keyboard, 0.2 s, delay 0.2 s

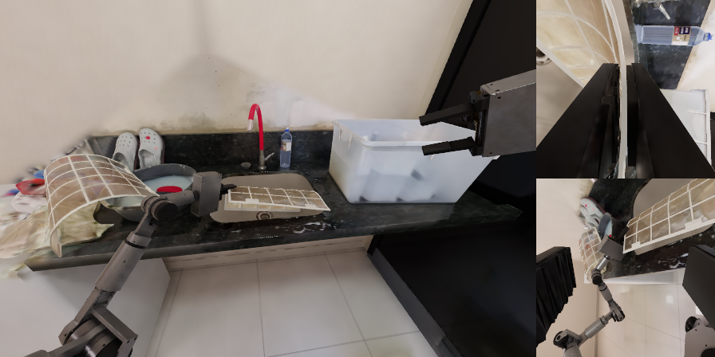R 363 116 402, -79 43 44, 51 86 8, 71. L -143 399 615, 57 31 76, 17 -95 26, 4. Base. Camera 477, 0 50 87, 100 -1 0

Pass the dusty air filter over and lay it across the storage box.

L> a2 r4 s1 x4
